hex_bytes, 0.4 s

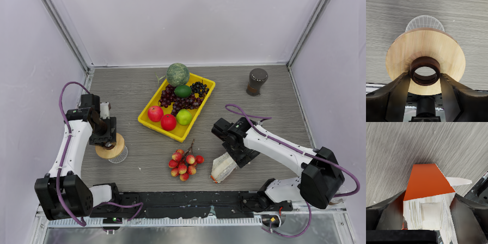R 192 854 333, 33 92 20, 53 -1 -85, 64. L -329 812 386, -3 96 28, 99 0 11, 43. Camera 952, -3 86 50, 100 3 0

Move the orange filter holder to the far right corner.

9697AA6078866FC52B5218457F39C582F87A80CFFF
